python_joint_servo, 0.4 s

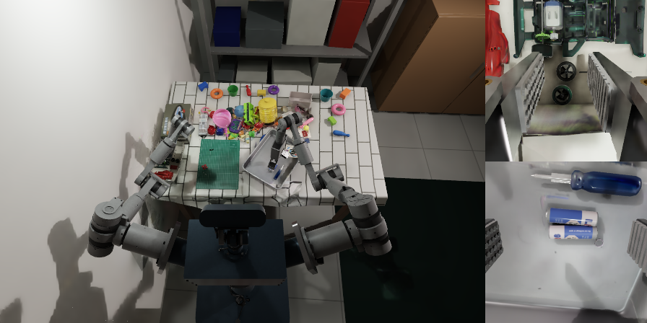R joints -50 97 90 -87 14 121 142, 468 -179 62, -1 0 -100, -89 45 1, 81. L joints 32 95 -73 -68 -13 123 -120, 515 368 78, 4 33 -94, 100 -9 1, 31. Camera -200 -37 1321, 47 2 -88, 0 -100 -2
right.servo_j([-0.867, 1.697, 1.577, -1.510, 0.250, 2.111, 2.483])
right.gripper.move(0.081)
left.servo_j([0.550, 1.660, -1.271, -1.181, -0.229, 2.147, -2.094])
left.gripper.move(0.031)

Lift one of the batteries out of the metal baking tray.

right.servo_j([-0.859, 1.712, 1.551, -1.499, 0.249, 2.094, 2.604])
left.gripper.move(0.033)
